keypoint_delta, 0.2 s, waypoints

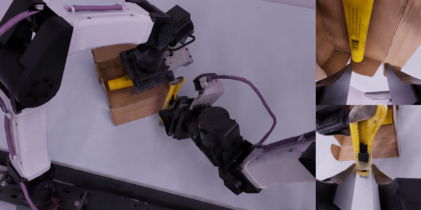R 25 650 368, -49 27 83, 84 41 36, 25. L -68 653 464, -15 95 26, 40 30 -87, 57. Camera 723, 0 86 51, 100 0 0

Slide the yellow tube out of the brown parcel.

R498499501521509510480488492 L503498503504502499505499509
